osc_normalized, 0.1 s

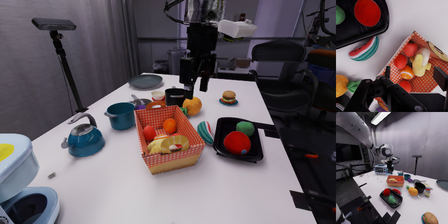R 541 54 225, 1 5 -100, 33 94 5, 76. Camera 478 478 401, 29 -83 -48, -95 -32 -1

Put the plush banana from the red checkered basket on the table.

[0.061, 0.047, -0.035, -0.018, 0.010, -0.037, -0.72]
